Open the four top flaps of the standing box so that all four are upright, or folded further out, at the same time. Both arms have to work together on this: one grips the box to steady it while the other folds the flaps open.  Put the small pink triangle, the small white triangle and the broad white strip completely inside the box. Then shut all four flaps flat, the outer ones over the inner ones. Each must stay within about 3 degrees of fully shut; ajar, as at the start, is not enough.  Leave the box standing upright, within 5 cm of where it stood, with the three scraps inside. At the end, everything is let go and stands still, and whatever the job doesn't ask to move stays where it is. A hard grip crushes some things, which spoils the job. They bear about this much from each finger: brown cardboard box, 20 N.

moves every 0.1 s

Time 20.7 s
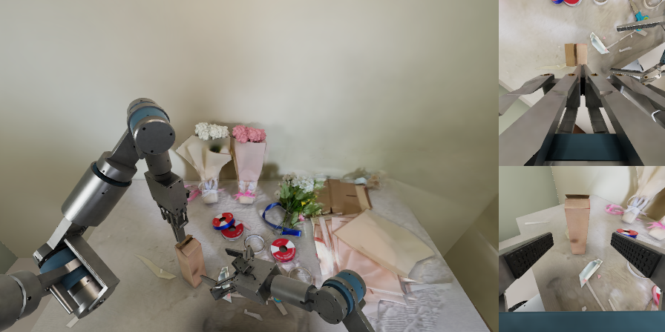C537 R473662344431550552561500580093e581645242 L454639349499600500579501439000e412601313 E500537

B520496500
B520496500
B515497500
B510498500
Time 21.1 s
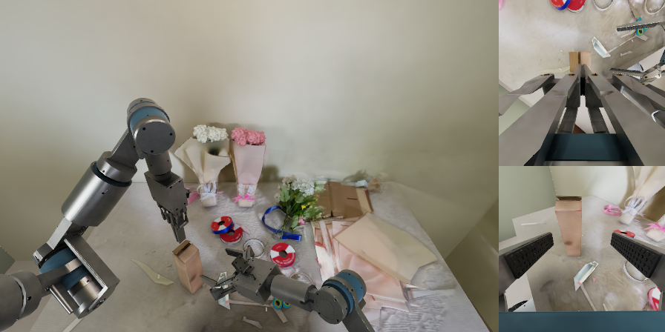C537 R471660343431550552560500580093e581643241 L452638348499600500580501440000e411600311 E500537

B505499500
hold
hold
hold
R494503499 L501501500500499500506
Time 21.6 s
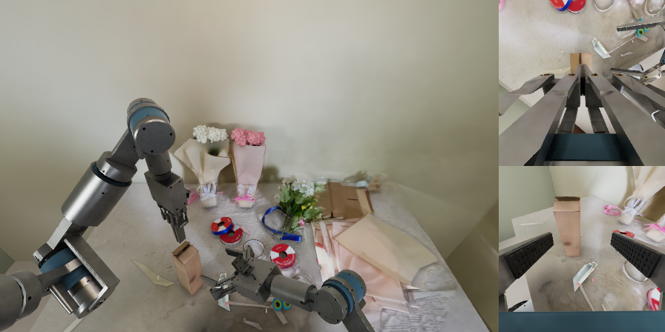C536 R471658347431550551560500580093e581641246 L453635352499600500580501440000e411597315 E500537

R487505499 L501503500
R476508500500500500495 L501507499e488498502
R466511501501500501495 L502510499e485498502
R468511504501500501492 L502511499
